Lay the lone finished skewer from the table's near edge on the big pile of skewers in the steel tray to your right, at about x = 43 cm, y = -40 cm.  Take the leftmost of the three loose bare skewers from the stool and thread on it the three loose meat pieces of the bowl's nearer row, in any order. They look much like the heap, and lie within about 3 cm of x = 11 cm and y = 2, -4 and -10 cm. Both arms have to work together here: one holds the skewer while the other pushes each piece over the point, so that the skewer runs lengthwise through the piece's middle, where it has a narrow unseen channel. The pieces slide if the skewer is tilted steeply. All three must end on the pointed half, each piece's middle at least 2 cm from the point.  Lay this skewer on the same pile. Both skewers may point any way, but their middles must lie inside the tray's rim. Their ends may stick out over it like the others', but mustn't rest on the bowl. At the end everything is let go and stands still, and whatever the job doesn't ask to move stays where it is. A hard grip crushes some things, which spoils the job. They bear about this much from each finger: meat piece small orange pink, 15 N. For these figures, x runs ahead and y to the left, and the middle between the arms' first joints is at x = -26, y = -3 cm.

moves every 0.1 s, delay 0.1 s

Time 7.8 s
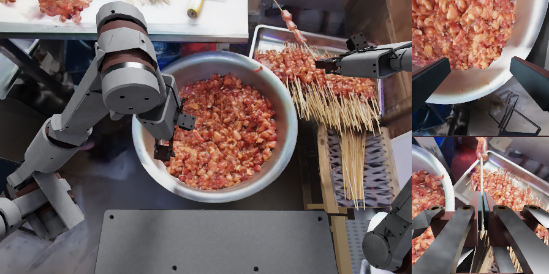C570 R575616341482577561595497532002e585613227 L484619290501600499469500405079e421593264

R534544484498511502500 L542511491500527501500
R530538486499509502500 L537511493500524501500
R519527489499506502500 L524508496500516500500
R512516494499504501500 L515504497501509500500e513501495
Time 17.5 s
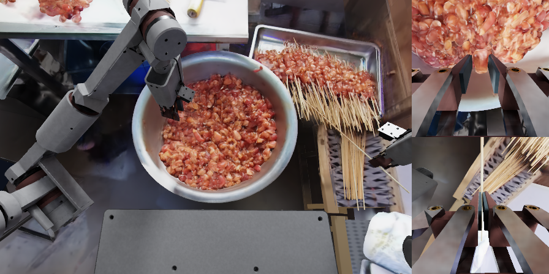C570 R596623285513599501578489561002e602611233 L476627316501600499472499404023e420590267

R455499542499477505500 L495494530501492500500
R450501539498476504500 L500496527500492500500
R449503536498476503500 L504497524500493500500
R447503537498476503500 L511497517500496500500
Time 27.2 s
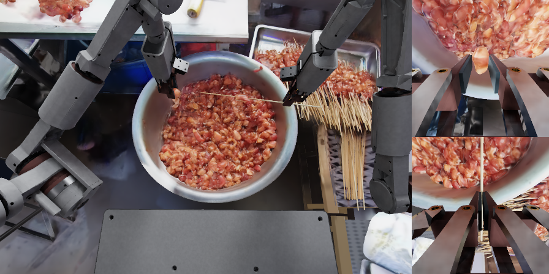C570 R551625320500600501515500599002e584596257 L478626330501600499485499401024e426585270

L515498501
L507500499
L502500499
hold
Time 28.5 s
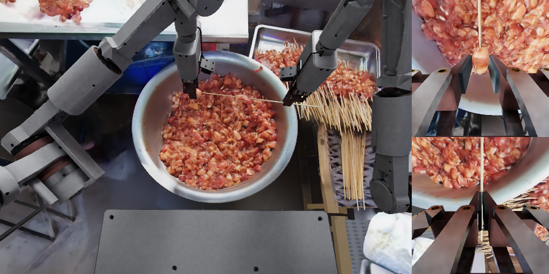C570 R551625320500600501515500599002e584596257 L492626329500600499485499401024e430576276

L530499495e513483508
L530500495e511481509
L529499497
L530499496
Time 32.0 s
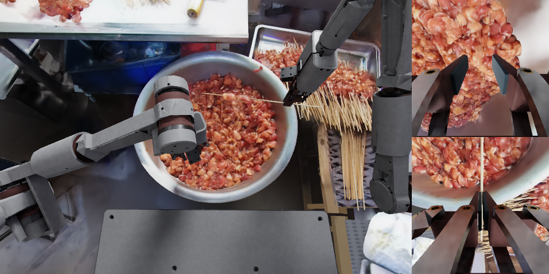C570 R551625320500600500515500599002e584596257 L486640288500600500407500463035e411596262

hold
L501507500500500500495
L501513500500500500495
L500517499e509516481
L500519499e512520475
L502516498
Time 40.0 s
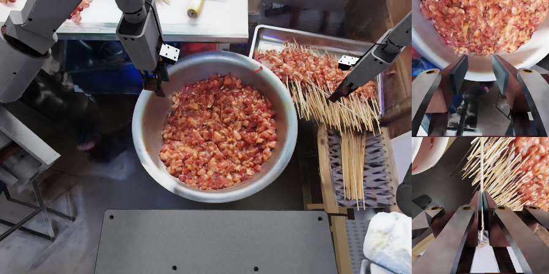C570 R588632328499600502575499567002e597599254 L468606321500600500486500401036e409573280

R527524518499528500500 L493499499
R526525520499528501500
R520528517500524501500
R514531513500520500500
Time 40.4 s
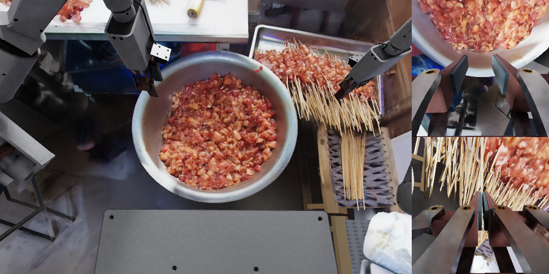C570 R600643337499600502595500530002e597599255 L467606321501600500485500401036e407574280

R508527507499513500500
R504521503499507500500
R501515502500503500500
R500511500
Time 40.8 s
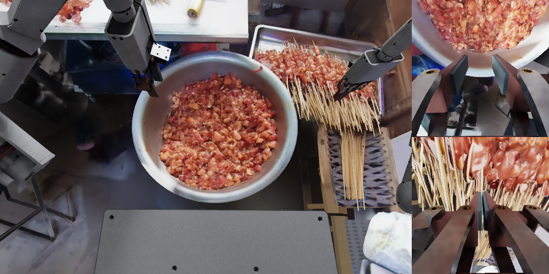C570 R603653339500600502599500517002e597599254 L467606321501600500485500401036e407574280

R500505499
hold
hold
hold
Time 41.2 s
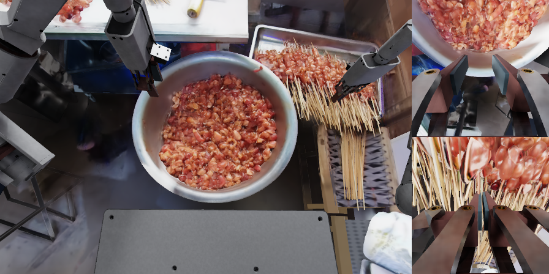C570 R603654339500600502599500517002e597599254 L467606321501600500485500401036e407574280

R500501500500500500523
R500500500500500500523
R500500500500500500516
hold
hold
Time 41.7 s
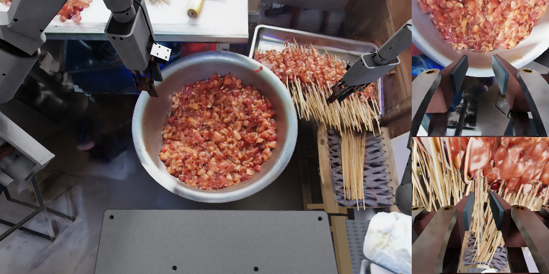C570 R603654339500600502599500517023e597599254 L467606321501600500485500401036e407574280

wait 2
R500492499
R500483498
R501472494
R502464491
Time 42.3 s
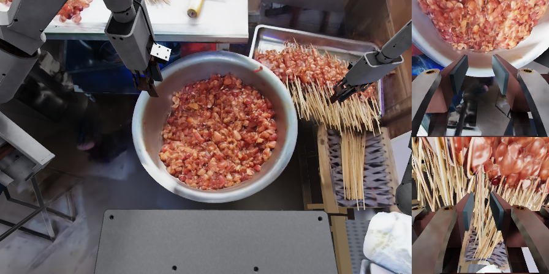C570 R603648337499600501599501517023e597599254 L467606321501600500485500401036e407574280

R504458483
R505452475
R505458477
R504466481
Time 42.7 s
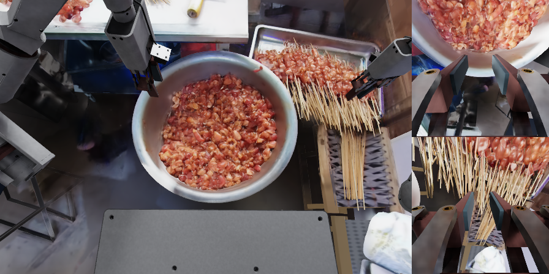C570 R604629328499600501599501517023e599598255 L467606321501600500485500401036e407574280

R504477487
R503486493
R501493497
hold
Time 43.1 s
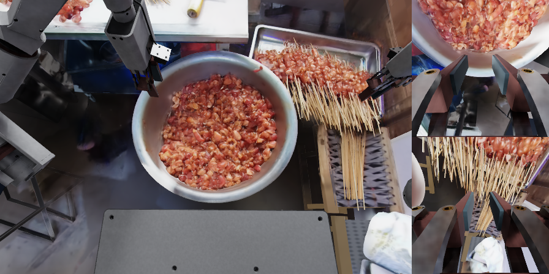C570 R605623324499600501599501517023e600598256 L467606321501600500485500401036e407574280

hold
hold
hold
hold
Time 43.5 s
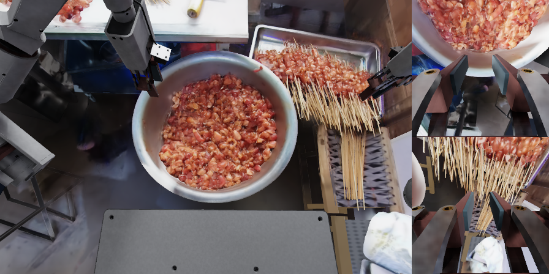C570 R605622324499600501599501517023e600598256 L467606321501600500485500401036e407574280

hold
hold
hold
hold
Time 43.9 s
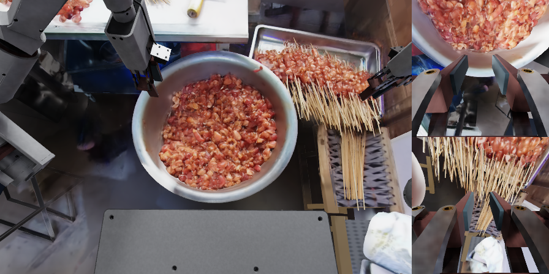C570 R605622324499600501599500517023e600598256 L467606321501600500485500401036e407574280

hold
hold
hold
hold
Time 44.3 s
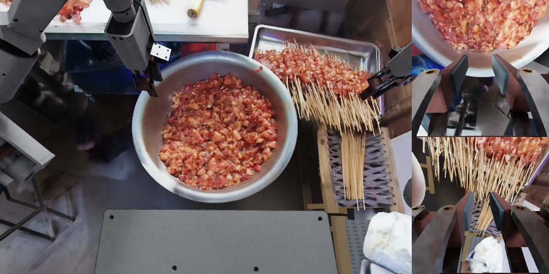C570 R605622324499600501599500517023e600598256 L467606321501600500485500401036e407574280

done
